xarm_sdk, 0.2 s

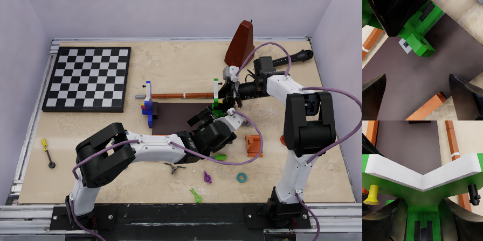R 374 -129 96, 5 94 -34, 100 -5 0, 40. L 296 -99 64, 79 -32 -52, -57 -67 -47, 86. Camera -165 -13 957, 48 1 -88, 0 -100 -1
right.set_servo_cartesian([374.3, -129.2, 95.5, -180.0, -70.4, 87.0])
right.set_gripper_position(389)
left.set_servo_cartesian([295.5, -98.8, 63.6, -138.0, -45.8, -73.3])
left.set_gripper_position(838)

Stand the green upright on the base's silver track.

right.set_servo_cartesian([370.5, -121.2, 106.9, -180.7, -75.2, 89.3])
right.set_gripper_position(269)
left.set_servo_cartesian([300.3, -106.6, 78.0, -135.2, -48.0, -74.3])
left.set_gripper_position(847)
